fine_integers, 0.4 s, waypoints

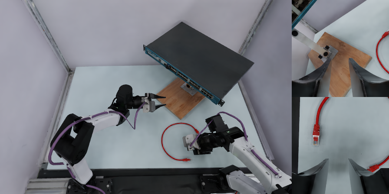R 156 -199 74, 8 56 -82, 98 11 18, 34. L 335 -49 217, 4 -100 -5, -80 0 -60, 29. Camera -124 20 925, 56 2 -83, -2 -100 -3
15604,-19910,7425,-17656,-20875,-7236,3373,33453,-4903,21664,8975,-17007,16544,2936

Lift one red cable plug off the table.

11478,-19658,5163,-18052,-19302,-5538,3394,32460,-4105,19929,8150,-17480,16199,3000
